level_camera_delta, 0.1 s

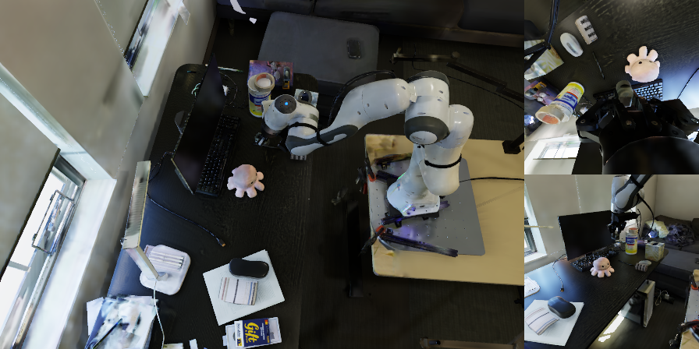R -12 1250 775, -22 95 21, -52 6 -85, 34. Camera 1514, -1 90 44, 100 1 0

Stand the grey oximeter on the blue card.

R499514414501483503480
